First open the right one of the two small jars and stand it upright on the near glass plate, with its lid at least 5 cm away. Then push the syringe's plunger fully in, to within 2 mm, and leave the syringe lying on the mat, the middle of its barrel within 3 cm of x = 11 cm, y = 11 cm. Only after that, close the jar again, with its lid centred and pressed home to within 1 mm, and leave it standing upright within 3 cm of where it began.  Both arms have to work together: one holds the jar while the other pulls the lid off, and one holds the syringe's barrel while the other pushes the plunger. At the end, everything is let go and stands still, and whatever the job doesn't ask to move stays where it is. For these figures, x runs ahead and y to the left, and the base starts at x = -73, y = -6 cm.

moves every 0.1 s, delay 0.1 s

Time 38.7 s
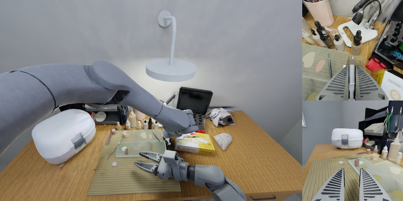C533 R483650341411525537538497592045e572602226 L522655383488585551597500523016e473527320 E500533

L500501502500500500493
L500501501500500500495
L500501500500500500495
R500500500500500500494 L501490497500500500504
R500500500500500500494 L501480495
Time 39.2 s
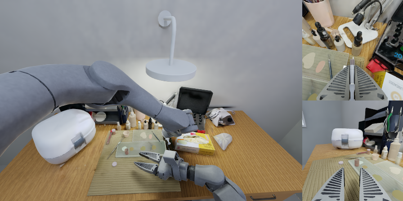C533 R483650341411525537538497592044e572602226 L522654383488585551597500523013e472526320 E500533

R500500500500500500488 L492471494
R500500500500500500488 L484468494
R500500500500500500488 L483470495
R500500500500500500488 L474482498501500500500
R500500500500500500488 L465493500
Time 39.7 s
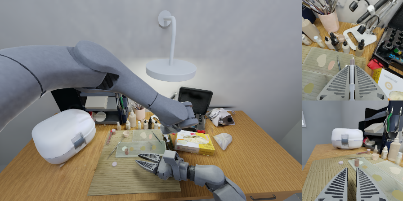C533 R483650341411525537538497592021e572602226 L517643379488585550597500522013e466516322 E500533

R500500500500500500491 L462497501
R500500500500500500493 L477497501
R495499502500501500495 L476497501
R491497504 L469498500500501500500e480486500
R487498504500501500500 L463498500e476485500
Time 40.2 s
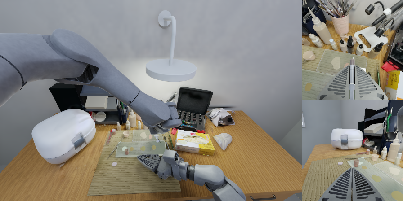C533 R482649341411525538539496592000e571602226 L500642377488585551598501521013e454510324 E500533

R491499504 L477496502
R485496507500502500500 L476497502
R477494511500504500500 L469498500
R473492513500504501500 L463498499501500499500
R482494509 L477497501
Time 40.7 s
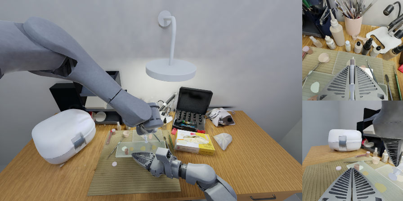C533 R475647344413525542542496591000e567603226 L486642376488586550598501521013e445506324 E500533

R481495510500502500500 L477497501
R474495512500503500500 L470498501
R470492514501503501500 L464498500500501500500
R481495509 L478497500e487489495
R481500508500502500500 L478497500
